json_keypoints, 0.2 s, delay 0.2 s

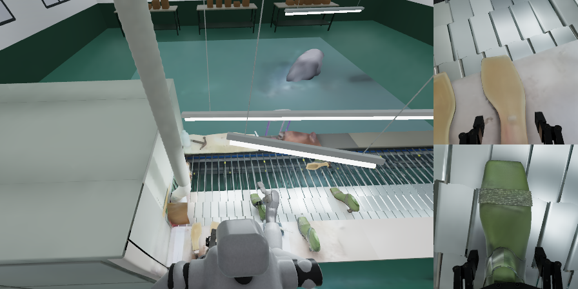R 493 -241 40, 27 5 -96, 22 -98 1, 71. L 240 111 97, 69 -14 -71, -23 -97 -3, 65. Camera -95 79 1362, 68 0 -74, -2 -100 -2
{"right": {"points": [460.9, -247.4, 155.7, 483.6, -196.4, 40.0, 503.3, -285.7, 40.7]}, "left": {"points": [156.9, 127.6, 182.2, 229.9, 69.7, 95.5, 249.4, 152.1, 98.3]}}

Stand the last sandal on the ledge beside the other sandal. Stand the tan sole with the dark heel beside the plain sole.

{"right": {"points": [460.7, -247.2, 156.0, 482.4, -199.4, 40.0, 500.7, -282.5, 40.4]}, "left": {"points": [157.1, 127.6, 182.6, 229.8, 68.9, 95.8, 249.7, 152.9, 98.6]}}
